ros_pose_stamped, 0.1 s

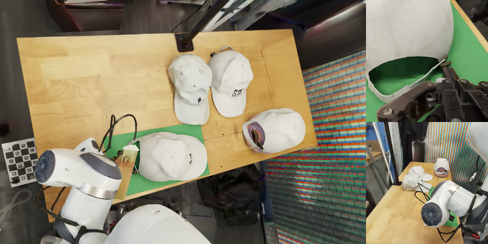R 349 134 33, 1 -66 -75, -100 7 -7, 0. Camera 383 292 886, 19 -35 -92, 15 -91 38
pose: {position: {x: 0.3488, y: 0.1344, z: 0.0333}, orientation: {x: 0.629, y: -0.692, z: 0.265, w: 0.236}}
gripper: {position: 0.0000}

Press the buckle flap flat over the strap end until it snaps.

pose: {position: {x: 0.3411, y: 0.1278, z: 0.0385}, orientation: {x: 0.722, y: -0.595, z: 0.290, w: 0.204}}
gripper: {position: 0.0001}
